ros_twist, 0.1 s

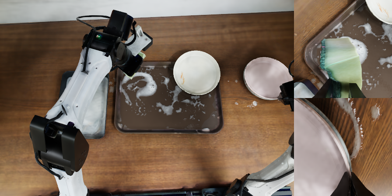R 340 -484 37, 28 8 -96, -92 -26 -29, 3. L 428 58 183, 28 -28 -92, -70 -72 0, 17. Camera 31 25 892, 36 -1 -93, -4 -100 -1

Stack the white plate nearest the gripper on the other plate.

right_twist: {linear: {x: 0.003, y: -0.001, z: 0.001}, angular: {x: 0.00, y: 0.00, z: 0.00}}
right_gripper: {position: 0.000}
left_twist: {linear: {x: -0.004, y: 0.000, z: 0.014}, angular: {x: -0.02, y: -0.03, z: 0.03}}
left_gripper: {position: 0.000}
